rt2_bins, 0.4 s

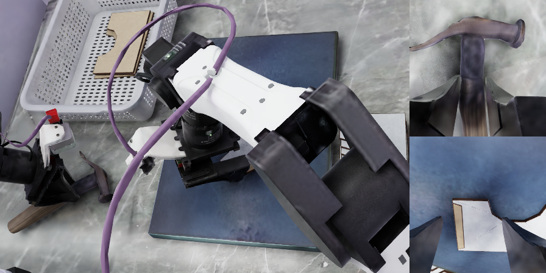R 274 25 61, -16 25 -95, 87 50 -1, 73. L 229 329 24, 20 -53 -82, -81 -56 16, 30. Camera -19 -189 717, 43 33 -84, 13 -95 -30

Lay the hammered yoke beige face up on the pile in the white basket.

0 128 128 128 128 128 128 42 128 129 128 129 128 127 255
